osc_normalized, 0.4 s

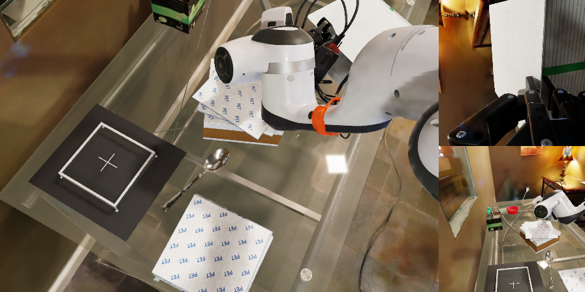R 765 -121 135, 51 -79 -34, -19 29 -94, 12. Camera 151 201 801, 45 -6 -89, -3 -100 6

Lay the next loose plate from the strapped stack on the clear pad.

[-0.004, 0.003, 0.034, 0.000, 0.000, 0.000, 0.99]
